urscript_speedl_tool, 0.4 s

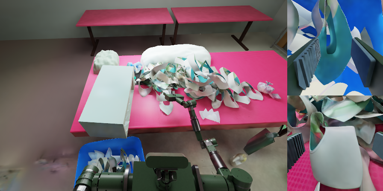R 233 1002 882, -33 44 83, 94 25 24, 86. L -196 1211 257, 23 77 60, 87 -44 23, 39. Camera 1132, -1 76 65, 100 1 0

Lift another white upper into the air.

speedl(in_tool([0.004, 0.005, 0.021, -0.01, -0.02, -0.04]), a=5) # right
rq_move(0) # right
speedl(in_tool([0.000, 0.000, 0.000, 0.00, 0.00, 0.00]), a=5) # left
rq_move(137) # left
